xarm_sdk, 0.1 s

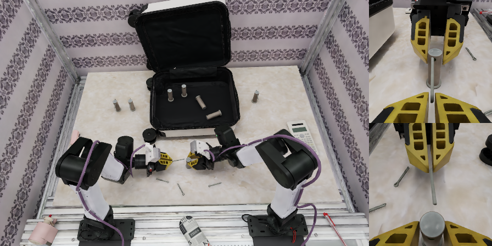R 238 -5 54, -1 90 -43, 100 1 1, 20. L 234 77 62, 9 -97 -24, -100 -9 1, 3. Camera -174 -15 977, 54 3 -84, -2 -100 -4
right.set_servo_cartesian([238.0, -5.2, 54.1, 179.1, -64.2, 91.6])
right.set_gripper_position(181)
left.set_servo_cartesian([234.4, 76.5, 61.8, 178.2, -76.2, -83.0])
left.set_gripper_position(29)

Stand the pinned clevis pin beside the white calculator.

right.set_servo_cartesian([237.9, -7.0, 46.5, 181.5, -62.4, 88.9])
right.set_gripper_position(0)
left.set_servo_cartesian([233.1, 73.6, 60.9, 178.6, -76.0, -82.5])
left.set_gripper_position(0)
